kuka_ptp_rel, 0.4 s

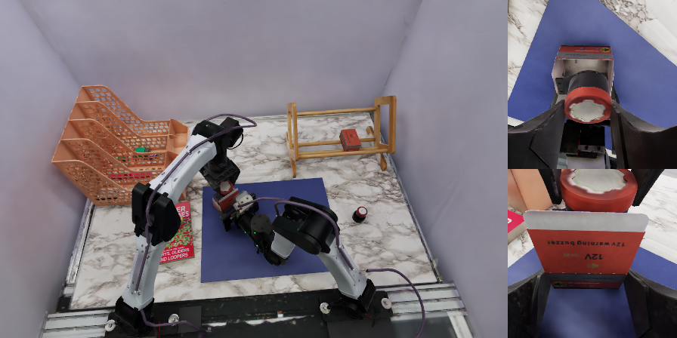R joints 51 128 40 86 16 -3, 339 44 37, 82 58 -4, 58 -81 5, 82. L joints -34 133 132 -86 -8 -69, 372 58 119, 12 10 -99, 58 -81 -1, 50. Camera -127 -18 934, 56 -2 -83, -7 -100 -2

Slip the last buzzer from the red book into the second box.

R: GRIP(70.0)
L: PTP_REL {A1 -0.22, A2 -1.22, A3 -4.20, A4 2.68, A5 -0.28, A6 -0.49}
L: GRIP(38.1)
